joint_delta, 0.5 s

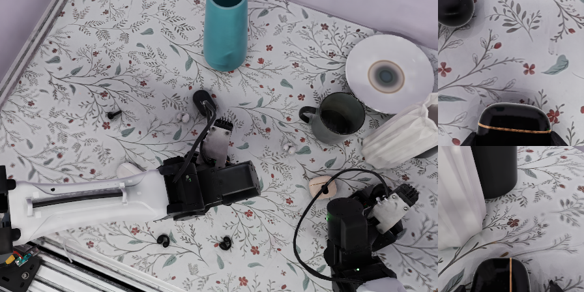R joints 34 113 44 21 50 40, 394 -288 19, 79 -39 -48, -44 -90 1, 64. L joints -54 126 92 -39 -24 -55, 335 53 29, 50 3 -87, 7 -100 0, 54. Camera 185 -14 757, 25 10 -96, 37 -93 0

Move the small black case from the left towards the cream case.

R500513503529489485499 L499504484518501499521
